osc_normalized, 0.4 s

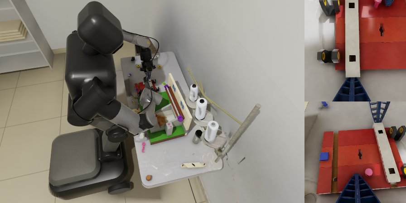R 268 186 24, 1 73 -68, 100 0 1, 0. L 321 321 19, 2 -50 -87, -100 -4 0, 0. Camera 115 -677 1085, 14 58 -80, 97 -23 0

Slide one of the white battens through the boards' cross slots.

[0.000, 0.000, -0.009, 0.000, 0.000, 0.000, 1.00, 0.003, -0.048, 0.001, 0.000, 0.000, 0.000, 1.00]
